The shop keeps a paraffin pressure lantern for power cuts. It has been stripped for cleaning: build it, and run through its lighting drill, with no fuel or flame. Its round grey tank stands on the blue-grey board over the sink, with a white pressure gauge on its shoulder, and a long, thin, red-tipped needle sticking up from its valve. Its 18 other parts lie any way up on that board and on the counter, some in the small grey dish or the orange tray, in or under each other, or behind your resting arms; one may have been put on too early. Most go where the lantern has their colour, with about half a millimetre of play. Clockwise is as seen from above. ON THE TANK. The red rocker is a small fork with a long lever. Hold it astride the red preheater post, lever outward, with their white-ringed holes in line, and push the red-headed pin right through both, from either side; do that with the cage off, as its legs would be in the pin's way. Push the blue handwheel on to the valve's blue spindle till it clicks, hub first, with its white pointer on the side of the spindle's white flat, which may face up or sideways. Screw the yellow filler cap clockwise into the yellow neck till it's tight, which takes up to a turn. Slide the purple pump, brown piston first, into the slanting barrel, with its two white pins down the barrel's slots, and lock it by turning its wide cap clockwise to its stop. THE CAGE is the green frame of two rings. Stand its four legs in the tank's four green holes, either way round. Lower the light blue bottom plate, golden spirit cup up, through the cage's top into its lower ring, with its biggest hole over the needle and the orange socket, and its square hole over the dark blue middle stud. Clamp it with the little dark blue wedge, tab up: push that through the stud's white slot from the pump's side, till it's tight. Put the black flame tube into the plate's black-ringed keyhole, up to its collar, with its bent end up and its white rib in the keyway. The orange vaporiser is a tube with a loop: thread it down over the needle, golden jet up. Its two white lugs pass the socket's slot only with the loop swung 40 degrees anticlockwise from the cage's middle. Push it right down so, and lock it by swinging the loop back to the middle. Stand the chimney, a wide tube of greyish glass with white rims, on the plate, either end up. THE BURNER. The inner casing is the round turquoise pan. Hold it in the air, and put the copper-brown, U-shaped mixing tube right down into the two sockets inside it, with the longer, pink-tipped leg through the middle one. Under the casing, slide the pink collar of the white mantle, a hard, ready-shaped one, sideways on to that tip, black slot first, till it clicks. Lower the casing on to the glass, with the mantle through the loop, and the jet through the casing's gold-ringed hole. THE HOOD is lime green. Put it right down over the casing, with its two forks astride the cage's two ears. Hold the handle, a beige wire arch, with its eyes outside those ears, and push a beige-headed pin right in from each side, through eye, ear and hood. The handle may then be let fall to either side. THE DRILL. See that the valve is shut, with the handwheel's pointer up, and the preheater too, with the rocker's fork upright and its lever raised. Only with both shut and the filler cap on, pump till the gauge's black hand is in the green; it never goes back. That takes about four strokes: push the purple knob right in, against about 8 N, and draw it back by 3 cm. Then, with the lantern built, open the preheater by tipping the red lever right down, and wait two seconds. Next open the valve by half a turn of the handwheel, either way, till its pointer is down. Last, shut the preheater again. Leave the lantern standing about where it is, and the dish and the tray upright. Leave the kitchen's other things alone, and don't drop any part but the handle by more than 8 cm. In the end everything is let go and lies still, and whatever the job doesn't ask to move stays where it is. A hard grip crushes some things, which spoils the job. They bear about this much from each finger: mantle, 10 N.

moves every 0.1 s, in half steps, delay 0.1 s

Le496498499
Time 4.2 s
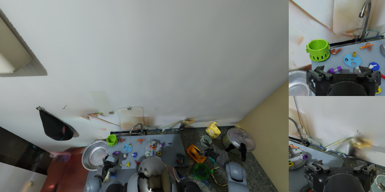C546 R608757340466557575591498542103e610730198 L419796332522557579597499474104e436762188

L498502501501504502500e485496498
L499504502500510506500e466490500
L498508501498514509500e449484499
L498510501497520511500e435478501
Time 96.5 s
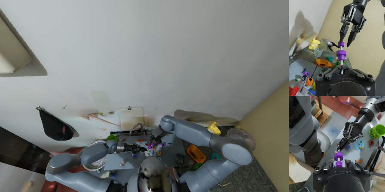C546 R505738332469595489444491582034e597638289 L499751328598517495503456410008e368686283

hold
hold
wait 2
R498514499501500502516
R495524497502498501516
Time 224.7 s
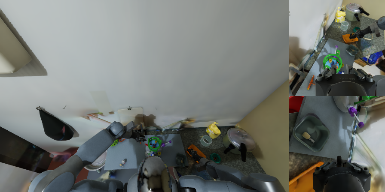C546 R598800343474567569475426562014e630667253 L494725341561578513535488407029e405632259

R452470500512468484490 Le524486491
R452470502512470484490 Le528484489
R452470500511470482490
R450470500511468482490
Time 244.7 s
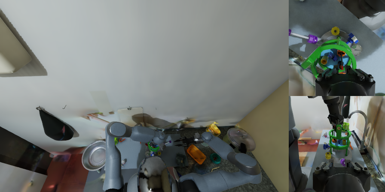C546 R562780350413550501501500600033e635688278 L509787353486597520422502437019e443665331

L504496499
L504498499
hold
L502472499
L499446498
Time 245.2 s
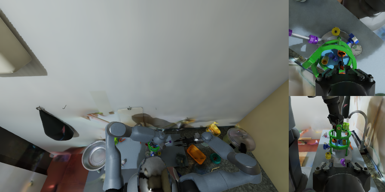C546 R562780350413550501501500600033e635688278 L509786353487597520422502437018e442664331

L511430522500496494500
L520430540498494488500
L531430574497488478507
L538432591498484471507
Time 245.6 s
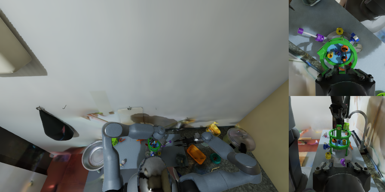C546 R562780350413550501501500600033e635688278 L512774357492598518424506435019e438661328

L515466592498476473505
L492502578498474480500
L485516553498480486500
L474528537500480492500
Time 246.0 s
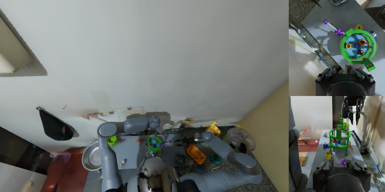C546 R562780350413550501501500600033e635688278 L514768374506598517436517425024e429665329

L463544530500478494500
L455556530500478494500
L471538515501488496500e487506500
L472540511499486498500e491502498
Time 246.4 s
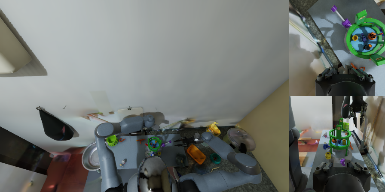C546 R562780350413550501501500600033e635688278 L506777380509598518450520416024e423671331

L462542520501480498500
L455554524501476496500
L470540511499486498500
L477542501495482497500e502502501
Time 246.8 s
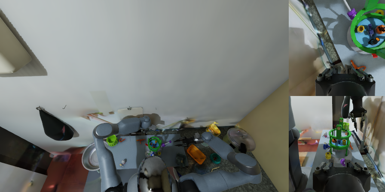C546 R562780350413550501501500600033e635688278 L499785385508597521461522410024e420674331

L470552503495472497500e505504503
L463544509498476501500
L474546497496474499500
L473558485492466500500e535486506
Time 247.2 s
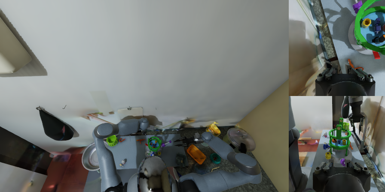C546 R562780350413550501501500600033e635688278 L495793385507598519477520405024e420676332

L471564481490466503500e552474507
L472546492495472504500
L479530500497478503500
L487528500496484501500e528494504
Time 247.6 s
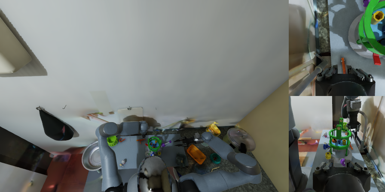C546 R562780350413550501501500600033e635688278 L490804381503599514499514401024e427674333

L491528498498490501500
L489522503501492502500
L492520500498494501500e528492502
L494518500498494501500e535484500
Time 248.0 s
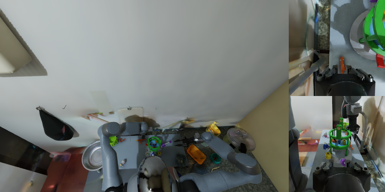C546 R562780350413550501501500600033e635688278 L489810380502599512507512401024e430674334

L492508509
L494506508502496499500
L497508503500494500500
L496512501e523494501
